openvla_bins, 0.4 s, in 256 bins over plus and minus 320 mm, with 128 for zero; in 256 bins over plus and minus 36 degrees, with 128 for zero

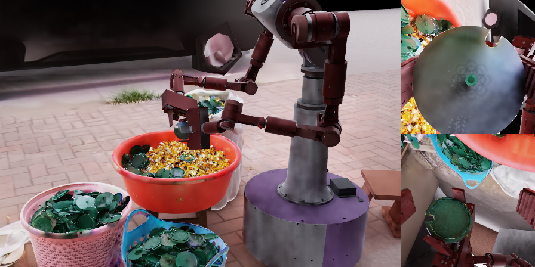R -82 -31 1966, 8 83 -56, 83 26 50, 92. L -76 -12 1892, -58 5 81, -5 -100 3, 76. Camera 1284, 0 -94 -34

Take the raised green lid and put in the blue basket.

128 125 130 136 102 140 255 129 128 127 98 130 124 176
